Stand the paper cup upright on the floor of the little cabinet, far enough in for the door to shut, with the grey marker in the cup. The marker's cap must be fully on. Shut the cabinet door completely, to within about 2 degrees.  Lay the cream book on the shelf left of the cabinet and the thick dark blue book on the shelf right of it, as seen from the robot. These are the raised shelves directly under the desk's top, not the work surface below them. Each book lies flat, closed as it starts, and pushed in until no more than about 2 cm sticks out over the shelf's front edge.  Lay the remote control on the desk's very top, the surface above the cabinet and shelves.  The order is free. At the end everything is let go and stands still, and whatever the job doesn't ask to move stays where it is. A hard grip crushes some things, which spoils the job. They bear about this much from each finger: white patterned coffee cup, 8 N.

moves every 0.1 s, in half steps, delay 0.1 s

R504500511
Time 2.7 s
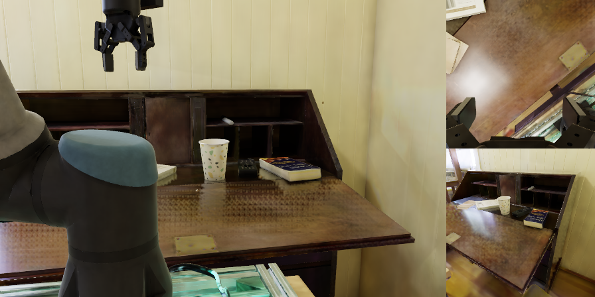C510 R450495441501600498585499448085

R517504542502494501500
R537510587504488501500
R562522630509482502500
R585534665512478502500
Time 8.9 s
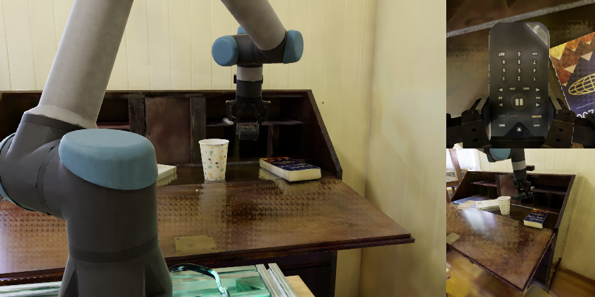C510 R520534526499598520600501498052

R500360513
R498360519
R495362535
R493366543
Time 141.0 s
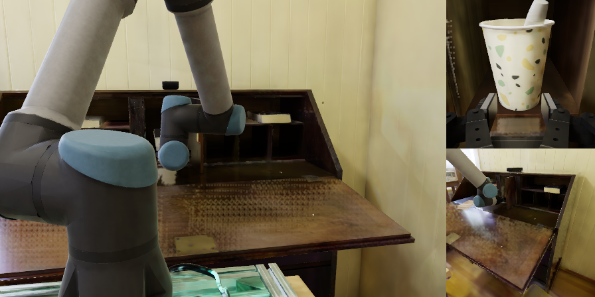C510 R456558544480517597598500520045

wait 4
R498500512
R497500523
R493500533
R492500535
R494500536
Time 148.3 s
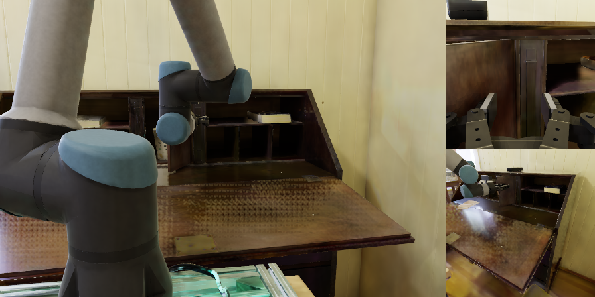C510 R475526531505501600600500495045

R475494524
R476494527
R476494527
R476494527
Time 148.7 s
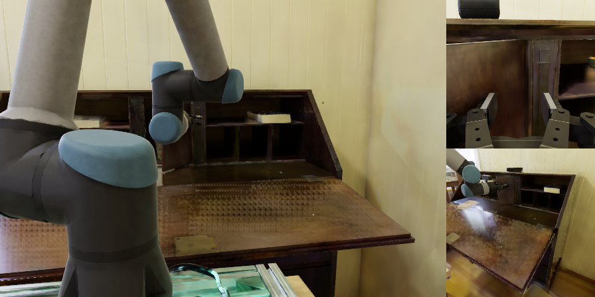C510 R470526534505501600600500495045

R474494525
R474494525
R477494525
R479494526
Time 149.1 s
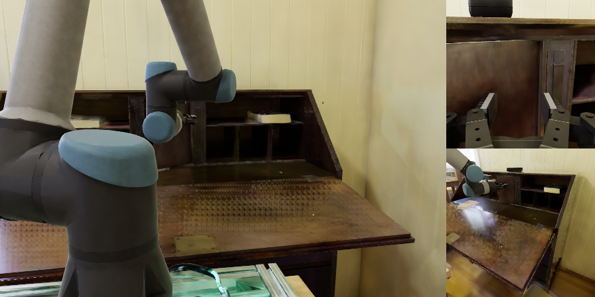C510 R466526538505501600600500495045

R479494526
R476494529
R476494529
R476494529
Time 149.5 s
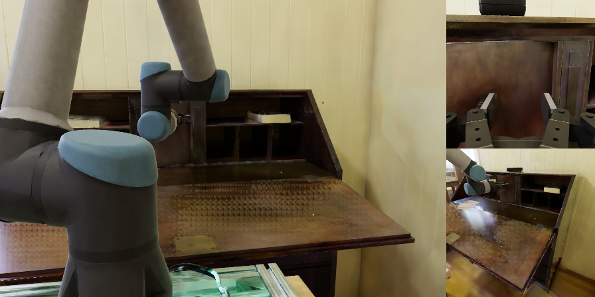C510 R462526542505501600600500495045

R476494529
R474494528
R480494525
R476494519
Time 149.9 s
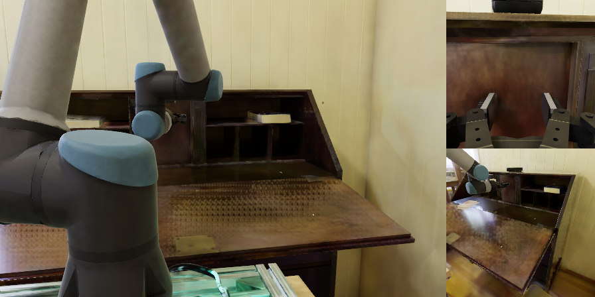C510 R457526546505501600600500495045

R475494515
R467494515
R474494513
R484494510
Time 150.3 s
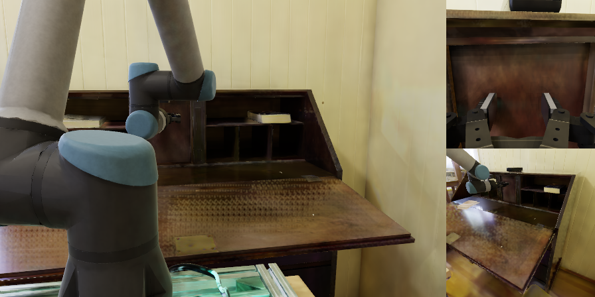C510 R453526548505501600600500495045

R495494506
R501494506
R501494506
R514474470498498499540
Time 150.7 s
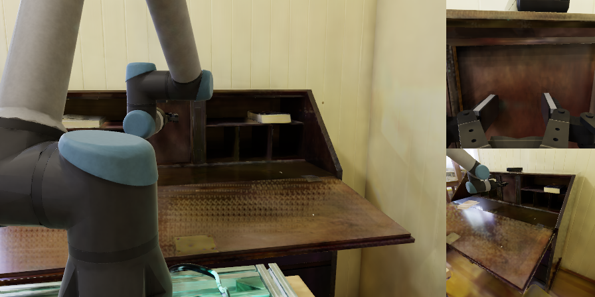C510 R452526548505501600600500495045

R527452435493496499540
R534442417481490498539
R529450426468484498528
R526458433461482497516
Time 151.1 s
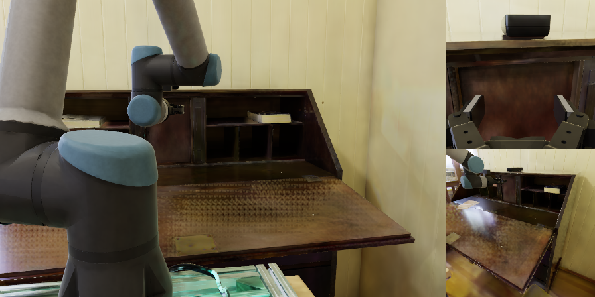C510 R456519539501508600600499499074

R526456433461482497505
R525454435464482497500
R525452435464482497500
R525452435463482495500
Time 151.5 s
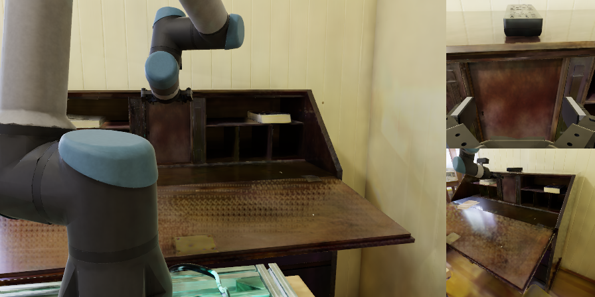C510 R460513527489533594599499511085

R527452435463482495500
R518468458477488497500
R510482482491496498500
R500494500
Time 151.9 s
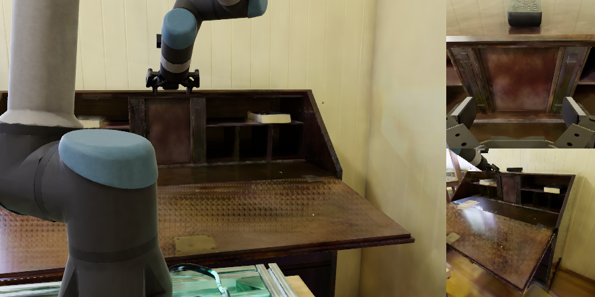C510 R464506517482551584598501521085

R500496500
R498496499
R498496499
hold
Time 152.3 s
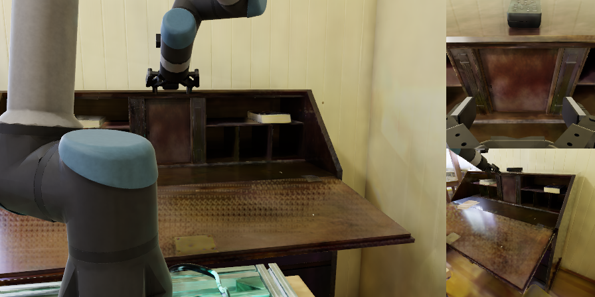C510 R464506517482550585598500520085

hold
hold
hold
hold
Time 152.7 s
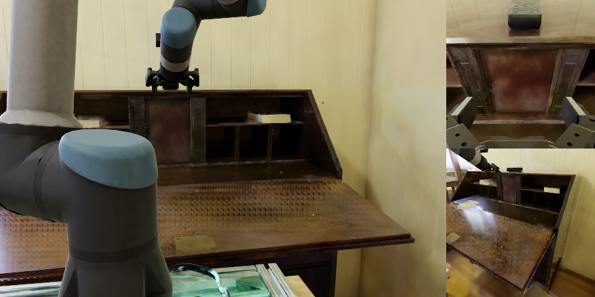C510 R464506517483550585598500520085

hold
hold
hold
hold
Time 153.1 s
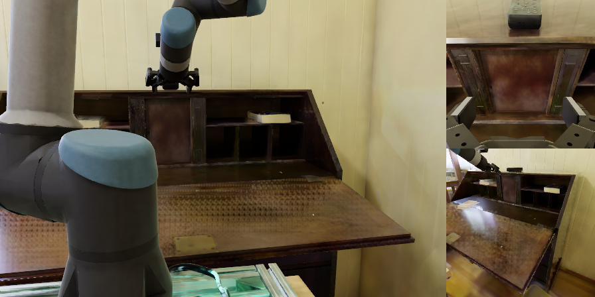C510 R464506517483550585598500520085

hold
hold
hold
hold
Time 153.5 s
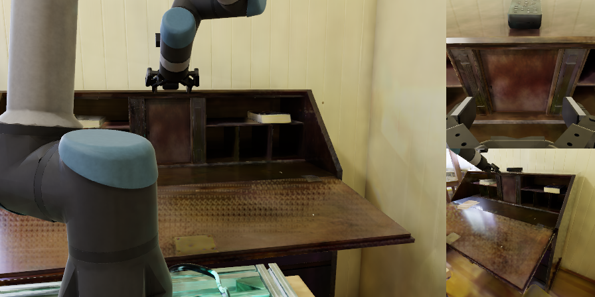C510 R464506517483550585598500520085

done
